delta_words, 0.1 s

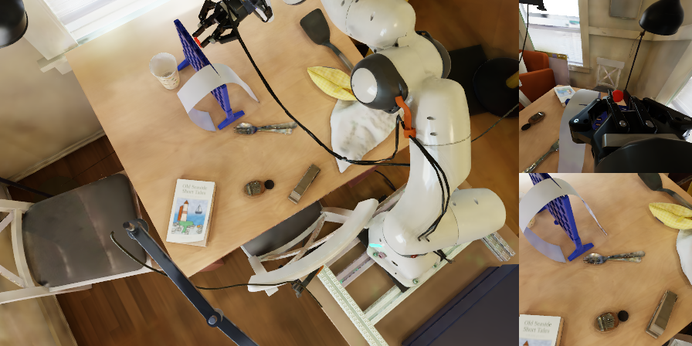R -164 940 597, -76 22 -61, -64 -10 76, 31. Camera 1236, -1 97 23, 100 1 0

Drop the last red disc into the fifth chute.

R left 14 down 2 away 16 tipnear 4 cw 3 close 31
